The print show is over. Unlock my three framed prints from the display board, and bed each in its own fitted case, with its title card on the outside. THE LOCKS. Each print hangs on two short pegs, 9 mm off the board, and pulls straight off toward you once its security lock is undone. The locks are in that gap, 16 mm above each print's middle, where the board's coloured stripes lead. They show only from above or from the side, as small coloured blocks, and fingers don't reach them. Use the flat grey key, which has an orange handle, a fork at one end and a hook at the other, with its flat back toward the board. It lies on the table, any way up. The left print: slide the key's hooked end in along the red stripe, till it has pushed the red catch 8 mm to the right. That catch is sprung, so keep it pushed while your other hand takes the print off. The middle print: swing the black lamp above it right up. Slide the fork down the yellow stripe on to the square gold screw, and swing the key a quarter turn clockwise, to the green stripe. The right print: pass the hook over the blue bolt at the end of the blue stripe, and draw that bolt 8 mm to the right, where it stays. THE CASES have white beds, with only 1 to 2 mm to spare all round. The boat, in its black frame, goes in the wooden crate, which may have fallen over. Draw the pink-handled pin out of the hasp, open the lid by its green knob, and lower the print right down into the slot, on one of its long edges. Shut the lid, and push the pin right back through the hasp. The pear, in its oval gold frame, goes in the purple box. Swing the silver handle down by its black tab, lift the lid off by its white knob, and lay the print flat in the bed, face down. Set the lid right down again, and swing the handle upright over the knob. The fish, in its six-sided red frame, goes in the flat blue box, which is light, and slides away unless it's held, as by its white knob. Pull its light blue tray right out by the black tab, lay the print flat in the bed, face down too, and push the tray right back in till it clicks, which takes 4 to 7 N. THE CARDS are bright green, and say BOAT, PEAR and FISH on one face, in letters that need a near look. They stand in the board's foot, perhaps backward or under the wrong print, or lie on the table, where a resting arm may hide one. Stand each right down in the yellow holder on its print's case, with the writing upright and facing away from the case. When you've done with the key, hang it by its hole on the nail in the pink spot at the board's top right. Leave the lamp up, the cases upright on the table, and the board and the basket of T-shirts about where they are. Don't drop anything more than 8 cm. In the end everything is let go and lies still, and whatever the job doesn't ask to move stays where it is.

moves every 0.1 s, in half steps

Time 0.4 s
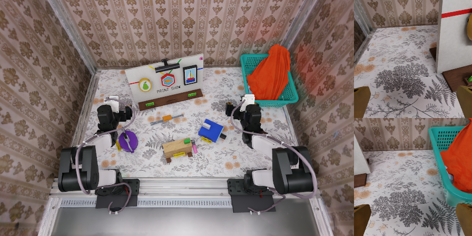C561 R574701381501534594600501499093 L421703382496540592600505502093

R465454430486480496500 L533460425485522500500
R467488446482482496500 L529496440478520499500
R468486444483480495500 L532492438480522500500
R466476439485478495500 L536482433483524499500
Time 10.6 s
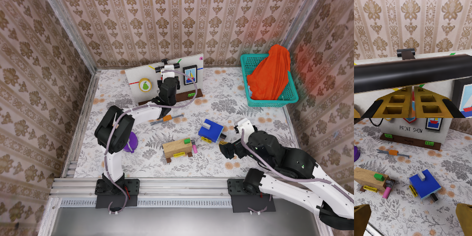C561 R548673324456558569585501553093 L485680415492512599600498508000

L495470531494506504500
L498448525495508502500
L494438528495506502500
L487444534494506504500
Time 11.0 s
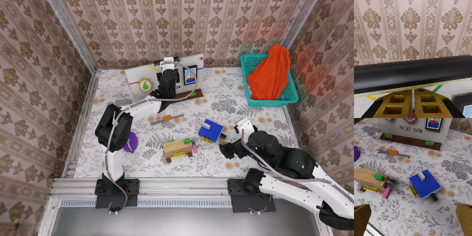C561 R548673324456558569585501553093 L485672420492511599600498508000

L485452539493506506500
L485466544493508506500
L487484544491508505500
L490506542489508506500
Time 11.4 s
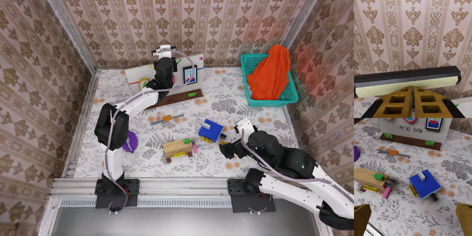C561 R548673324456558569585501553093 L482661427492508599600496508000

L496526529486508507500
L498534525485508509500
L496534524486508507500
L495534526486506507500
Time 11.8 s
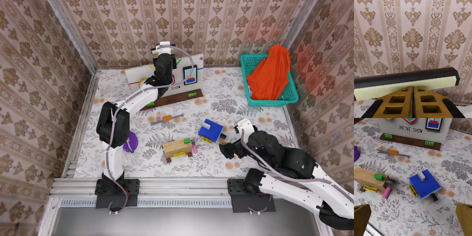C561 R548673324456558569585501553093 L482660430493509599600497507000

L493532525487506505500
L493532525489506506500
L493532525489506506500
L494532524489506506500
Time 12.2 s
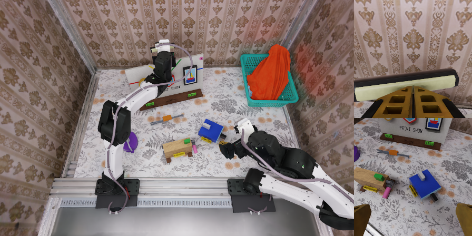C561 R548673324456558569585501553093 L481661433493509599600497508000

L495530517489506506500
L497530512489506506500
L497530507489506506500
L497530507489506506500
L497530507489506504500
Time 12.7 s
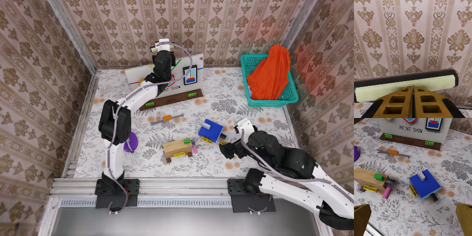C561 R548673324456558569585501553093 L481661434493509599600498507000

L499530508489506504500
L497528507489504504500
L495526507489504504500
L493524506492502503500
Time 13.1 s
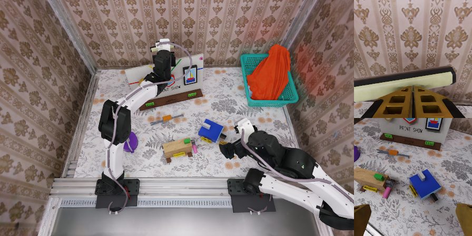C561 R548673324456558569585501553093 L482662434496511599600499505000

L493522506493500501500
L491520505495498502500
L489520504
L491518505
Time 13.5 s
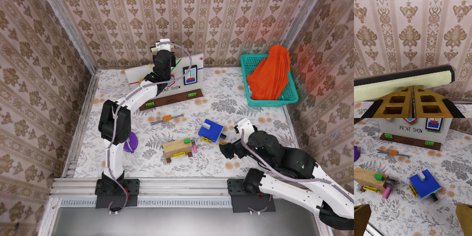C561 R548673324456558569585501553093 L482662434496512599600499504000

L489518504
L489518504
L491518505
L489518504
L489518504
L489518504
L489518504
R485516520499488497461 L494516480
R468530538499476497461 L495512456
R456538546500470496479 L496512444
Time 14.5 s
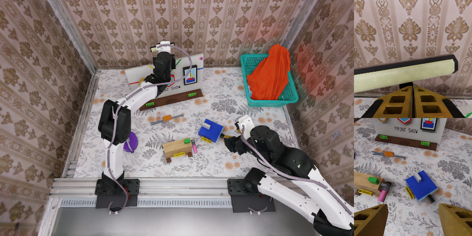C561 R550675329459559570587501550055 L481669433496517598600502503000

R431550542498452495500 L499486449
R417546540499440497500 L501436459512498492500
R428538540502448501500 L501422468516496489500
R429536543504448502500 L500422470516496489500
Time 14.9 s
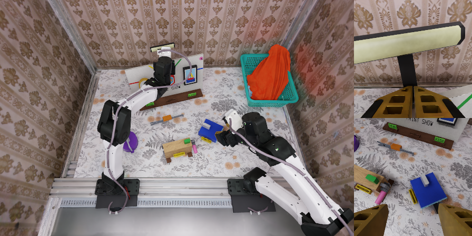C561 R542683337450564558576501565054 L481673431496521598600504503000

R427534542507446503500 L500426470516496489500
R435530537507452505500 L500426470516496489500
R438536540505454502500 L499430473516496489500
R438540540505452502500 L502444481513498490500
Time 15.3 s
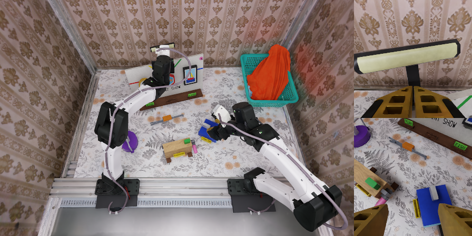C561 R533690345440567545561502579054 L480666429495517598600502504000

R443532536507456505500 L505468489510498493500
R443528540507456505500 L503490497506498496500
R439520545508454506500 L501504503
R443512545508458506500 L503504503
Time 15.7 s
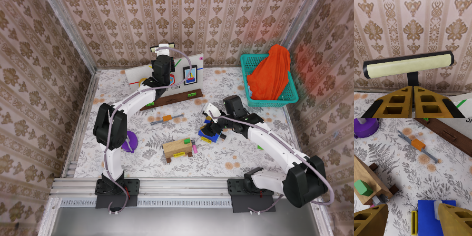C561 R526698352434569531546504589054 L480663427494514599600500506000

R441514548508458506500 L503502503
R442518547507456505500 L503504503
R446518542505458504500 L503506503
R445526539502458505500 L503508503
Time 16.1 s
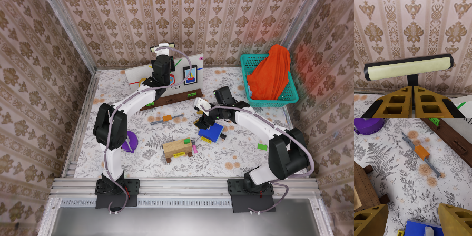C561 R518703361430569520530503595054 L480662427494513599600499506000

R445528535500456504500 L503508503
R450528528498458504500 L503508503
R450536524495456502500 L503508503
R451544516489456500500 L503508503
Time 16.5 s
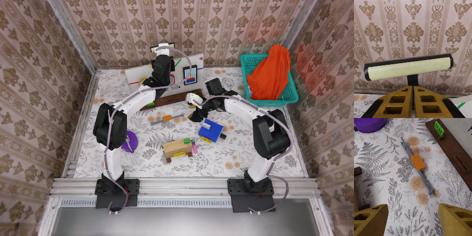C561 R510707372427568510513499599054 L480662427494513599600499506000

R457542509487458499500 L503508503
R458550506485458495500 L503508503
R457552503483456495500 L501508503
R459548499482458496500 L504508502
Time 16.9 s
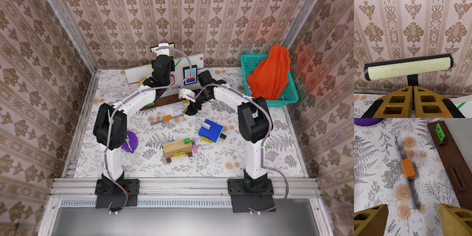C561 R503713383428569500496496600054 L480662427494513599600499506000

R461550489478460495500 L503508503
R469548475476462494500 L502506501
R470542474474464495500
R478540466474468495500
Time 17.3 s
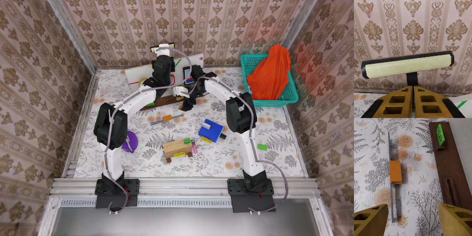C561 R497718390430571490481495598054 L481664428494514599600499506000

R484536458472474494500
R489534445472482494500
R487530440473488497500
R487530440475490498500
